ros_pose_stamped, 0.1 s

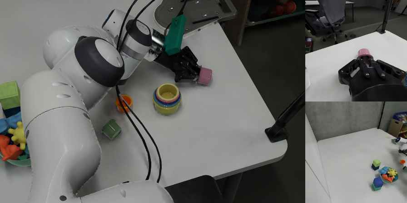R 553 -441 26, -40 -72 -57, -87 49 0, 18. Camera -251 -8 1152, 55 -19 -81, -32 -95 0
pose: {position: {x: 0.5533, y: -0.4410, z: 0.0255}, orientation: {x: 0.445, y: -0.765, z: 0.236, w: 0.401}}
gripper: {position: 0.0177}

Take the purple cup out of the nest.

pose: {position: {x: 0.5527, y: -0.4390, z: 0.0238}, orientation: {x: 0.446, y: -0.770, z: 0.228, w: 0.395}}
gripper: {position: 0.0000}
